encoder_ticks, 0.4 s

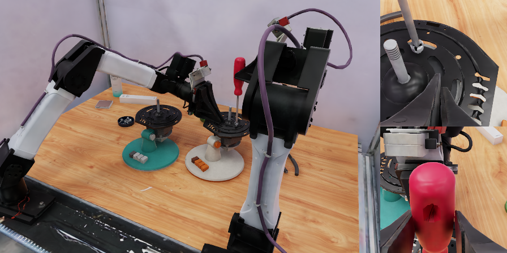R joints -10 90 67 14 -85 -7, 380 -197 305, 25 97 -1, 97 -25 -3, 28. L joints -35 134 104 3 73 28, 369 -143 155, -33 -93 -13, -94 34 -2, 0. Camera -369 -308 585, 81 28 -52, 33 -94 1
1938,3069,2810,2208,1083,1967,28,1651,3575,3235,2083,2877,2365,0

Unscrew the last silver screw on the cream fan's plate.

1937,3001,2768,2272,1153,2024,0,1651,3575,3235,2083,2877,2365,0
